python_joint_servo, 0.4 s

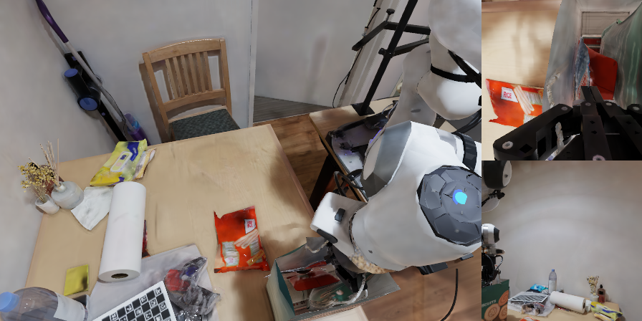R joints -12 15 53 -117 -21 117 55, 446 311 253, -3 -18 -98, 5 98 -18, 3. Camera 674 429 788, -17 -61 -77, -96 27 0
arm.servo_j([-0.213, 0.256, 0.917, -2.040, -0.361, 2.043, 0.959])
arm.gripper.move(0.003)

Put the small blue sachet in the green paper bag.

arm.servo_j([-0.200, 0.263, 0.903, -2.046, -0.354, 2.093, 0.951])
arm.gripper.move(0.000)
